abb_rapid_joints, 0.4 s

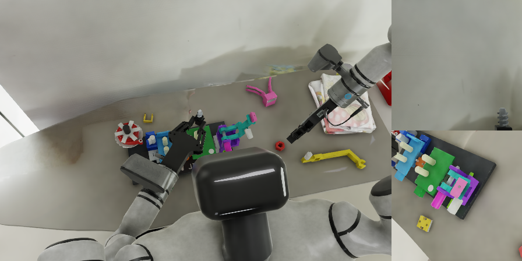R joints 29 62 -99 -79 -71 -98 161, 270 -236 126, -12 53 -84, 56 -66 -50, 25. L joints 2 -94 155 114 102 -29 -120, 326 4 171, 77 -64 0, -64 -77 0, 22. Camera -61 85 870, 47 -9 -88, -20 -98 0
T_ROB_R: MoveAbsJ [28.5,62.0,-99.0,-79.4,-70.8,-97.6,160.6], vmax, fine, tool0;
T_ROB_R: g_MoveTo 25.0;
T_ROB_L: MoveAbsJ [2.4,-94.3,155.1,113.8,101.9,-28.7,-120.1], vmax, fine, tool0;
T_ROB_L: g_MoveTo 21.9;

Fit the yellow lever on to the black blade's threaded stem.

T_ROB_R: MoveAbsJ [25.9,50.7,-105.5,-99.7,-86.2,-94.4,139.4], vmax, fine, tool0;
T_ROB_R: g_MoveTo 23.5;
T_ROB_L: g_MoveTo 0.0;
